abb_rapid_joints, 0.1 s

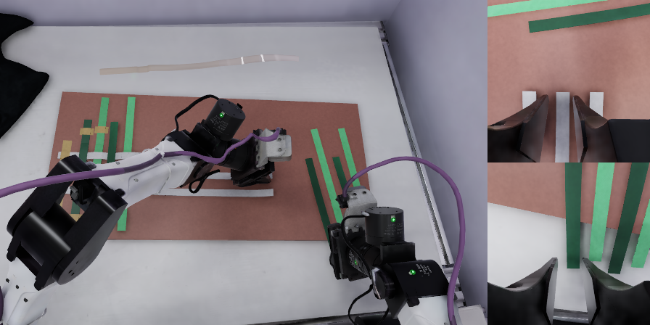R joints 4 45 23 -41 -4 -6, 162 -285 40, 45 9 -89, 19 -98 -1, 26. L joints -44 133 91 1 40 28, 343 -153 32, -2 -86 -51, -100 2 1, 31. Camera 18 -1 847, 39 -12 -91, -4 -99 11
T_ROB_R: MoveAbsJ [3.9,45.5,22.9,-40.6,-3.6,-5.5], vmax, fine, tool0;
T_ROB_R: g_MoveTo 26.2;
T_ROB_L: MoveAbsJ [-44.5,133.3,91.1,1.2,39.9,27.6], vmax, fine, tool0;
T_ROB_L: g_MoveTo 30.7;

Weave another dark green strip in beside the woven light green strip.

T_ROB_R: MoveAbsJ [3.6,45.0,22.2,-40.2,-3.5,-5.8], vmax, fine, tool0;
T_ROB_R: g_MoveTo 25.6;
T_ROB_L: MoveAbsJ [-44.4,133.3,91.0,0.9,40.0,27.7], vmax, fine, tool0;
T_ROB_L: g_MoveTo 31.7;
